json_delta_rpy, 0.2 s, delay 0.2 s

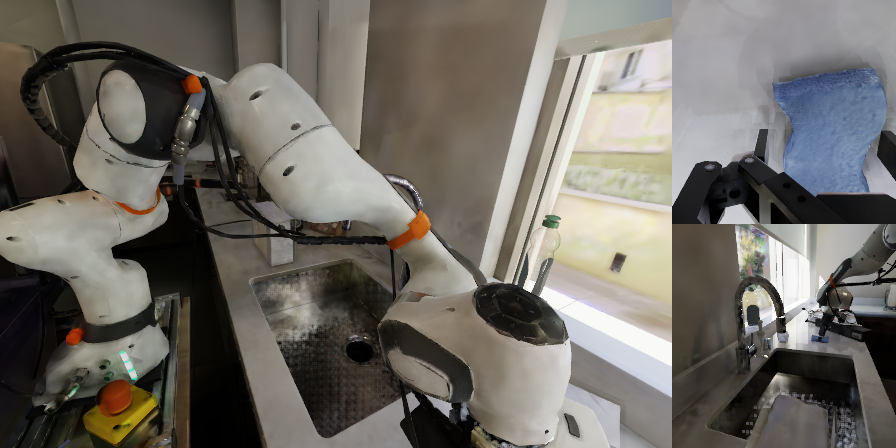R 498 -520 17, 24 -3 -97, 10 99 0, 80. Camera 179 -613 490, 43 84 -33, 89 -44 5

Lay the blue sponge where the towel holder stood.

{"arm": {"position": {"x": -8.2, "y": 0.3, "z": 35.3}}}
